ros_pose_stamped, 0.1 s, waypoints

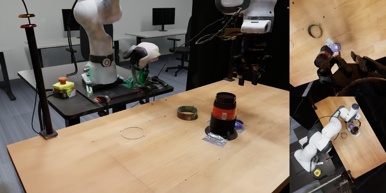R 657 238 150, 1 -3 -100, 38 92 -3, 48. Camera 1103 -501 399, -77 53 -36, 57 82 0
pose: {position: {x: 0.6568, y: 0.2383, z: 0.1497}, orientation: {x: 0.194, y: 0.981, z: -0.015, w: 0.007}}
gripper: {position: 0.0476}

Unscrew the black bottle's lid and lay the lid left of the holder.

pose: {position: {x: 0.6538, y: 0.2269, z: 0.1364}, orientation: {x: 0.426, y: 0.904, z: -0.035, w: 0.011}}
gripper: {position: 0.0871}
